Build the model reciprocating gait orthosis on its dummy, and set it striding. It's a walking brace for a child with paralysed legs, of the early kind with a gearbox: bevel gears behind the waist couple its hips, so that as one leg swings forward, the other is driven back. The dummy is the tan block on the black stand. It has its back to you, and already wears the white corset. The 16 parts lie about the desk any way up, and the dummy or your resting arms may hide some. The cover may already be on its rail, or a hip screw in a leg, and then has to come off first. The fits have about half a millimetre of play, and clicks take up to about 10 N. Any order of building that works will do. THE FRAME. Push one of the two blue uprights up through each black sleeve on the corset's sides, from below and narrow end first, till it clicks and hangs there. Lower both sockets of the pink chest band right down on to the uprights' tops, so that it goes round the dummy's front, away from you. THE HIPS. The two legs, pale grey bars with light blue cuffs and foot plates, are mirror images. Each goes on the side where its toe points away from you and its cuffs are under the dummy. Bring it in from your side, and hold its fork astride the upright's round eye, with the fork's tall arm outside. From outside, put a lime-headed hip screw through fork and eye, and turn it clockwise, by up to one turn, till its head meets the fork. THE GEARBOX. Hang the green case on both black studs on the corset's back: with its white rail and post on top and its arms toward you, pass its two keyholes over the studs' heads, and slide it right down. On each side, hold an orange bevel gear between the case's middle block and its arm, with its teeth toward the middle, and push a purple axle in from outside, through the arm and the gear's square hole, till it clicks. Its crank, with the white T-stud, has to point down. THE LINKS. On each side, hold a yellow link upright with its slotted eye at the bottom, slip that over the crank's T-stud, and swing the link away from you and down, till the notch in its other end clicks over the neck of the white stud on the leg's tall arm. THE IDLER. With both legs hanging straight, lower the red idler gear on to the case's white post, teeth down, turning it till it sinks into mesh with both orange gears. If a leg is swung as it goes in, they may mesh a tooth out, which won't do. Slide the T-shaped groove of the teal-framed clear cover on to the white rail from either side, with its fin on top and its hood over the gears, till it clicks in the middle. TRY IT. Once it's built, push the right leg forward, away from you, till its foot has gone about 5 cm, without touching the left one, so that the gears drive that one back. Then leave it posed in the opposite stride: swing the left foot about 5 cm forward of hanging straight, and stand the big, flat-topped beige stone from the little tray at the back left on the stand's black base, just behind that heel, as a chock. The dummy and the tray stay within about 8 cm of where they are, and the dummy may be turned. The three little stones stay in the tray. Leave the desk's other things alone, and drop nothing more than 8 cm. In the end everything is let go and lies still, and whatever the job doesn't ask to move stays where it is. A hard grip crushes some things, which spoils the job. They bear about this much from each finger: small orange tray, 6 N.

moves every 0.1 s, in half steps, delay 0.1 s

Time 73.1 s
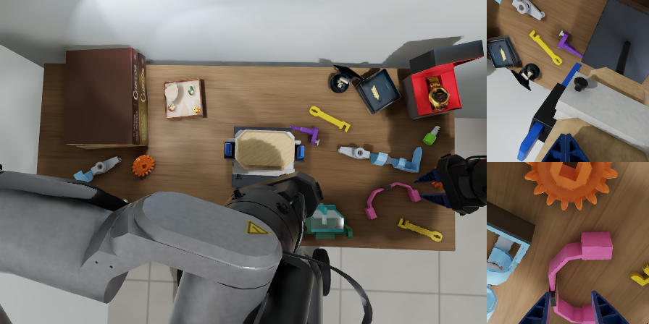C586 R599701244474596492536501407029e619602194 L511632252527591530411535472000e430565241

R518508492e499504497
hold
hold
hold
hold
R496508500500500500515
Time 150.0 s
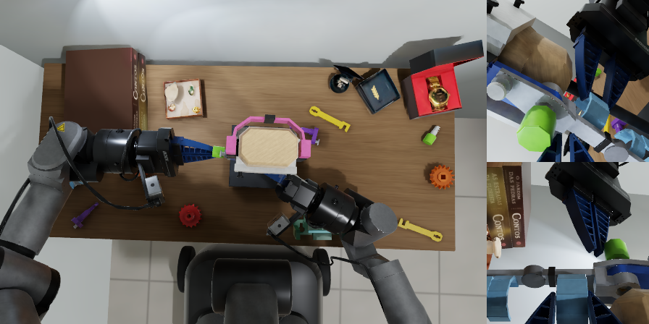C586 R495675262413492549501401486022e574651171 L481668265600504496495588452005e404630211

R502504504 L511476497534504492500
R502504504 L509476496533504494500
R501504503 L511476497533504494500
R501504503 L511476497532504493500
R502504504 L511476497520504493500
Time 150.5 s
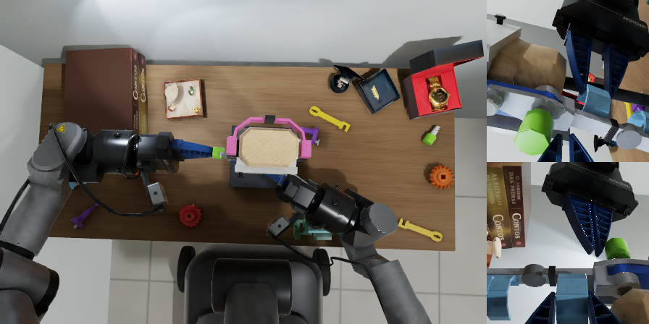C586 R495675261413492549501401486022e574651171 L481668265600504497495598480005e404630211

R502504504 L510476494506504494500
R501504503 L510476494503504495500
R501504503 L510478494503504495500
R502504504 L510478494503506495500
R502504504 L510478494503506495500
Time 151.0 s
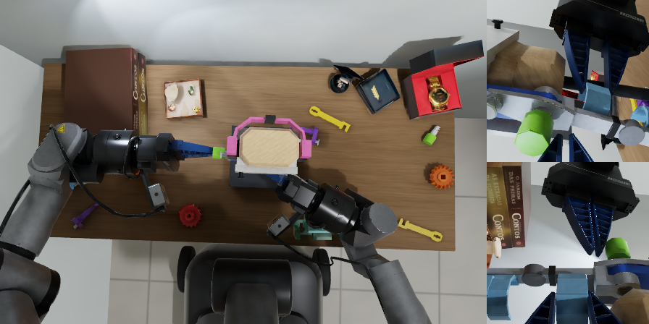C586 R495675261413492549501401486022e574651171 L481668265600504497496598481005e404630211

R501504503 L512478495503504495500
R501504503 L512478495503504495500
R501504503 L510476494503504495500
R501504503 L510476494503504495500
R501504503 L512478495503504495500
R501504503 L511478497503504495500
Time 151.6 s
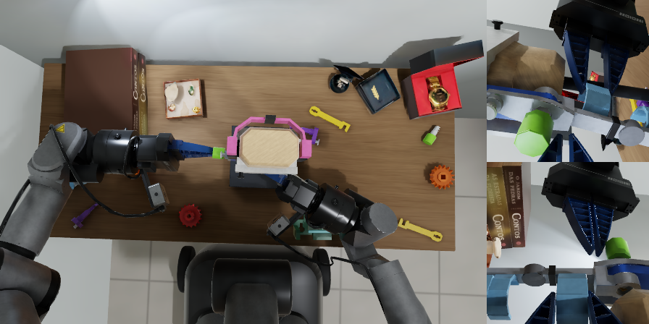C586 R495675261413492549501401486022e574651171 L481668265600504496495598481005e404630211

R501504503 L509478496503504495500
R501504503 L509482496503504495500
R501504503 L506486497503504495500
R502504504 L505488498503504495500
R502504504 L505490498503504495500
R502504504 L503494499
R502502504 L502496501
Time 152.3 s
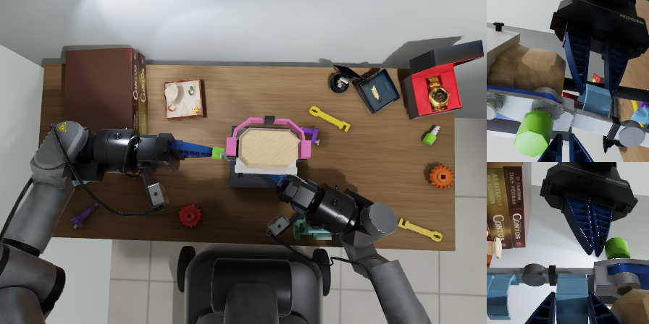C586 R495675261413493548500401486022e574651171 L481668265600502495497598482005e406631212

R502502504 L502498501
R502502504 L499500502
R502502504 L494500503e497488510
R504500505 L489498503e492486509
R504500505 L480496503
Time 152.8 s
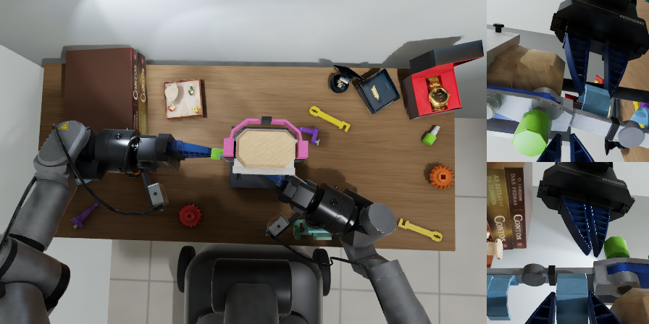C586 R495676261413493548500401486022e574651171 L480669265600500494499598482006e407631214

R502500504 L476494502
L485494503
L487492502502498501525
L486486501502498501525
L488480500502500501514
